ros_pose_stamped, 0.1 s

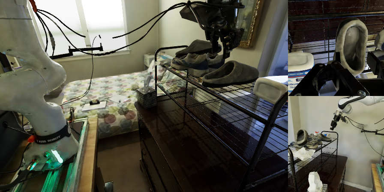R 650 -111 462, 32 21 -92, -7 98 20, 51. Camera 276 -539 561, 19 88 -45, 97 -24 -6
pose: {position: {x: 0.6497, y: -0.1109, z: 0.4617}, orientation: {x: -0.018, y: 0.980, z: 0.107, w: 0.167}}
gripper: {position: 0.0514}

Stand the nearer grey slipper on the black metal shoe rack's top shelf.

pose: {position: {x: 0.6277, y: -0.1086, z: 0.4657}, orientation: {x: -0.018, y: 0.980, z: 0.111, w: 0.167}}
gripper: {position: 0.0510}
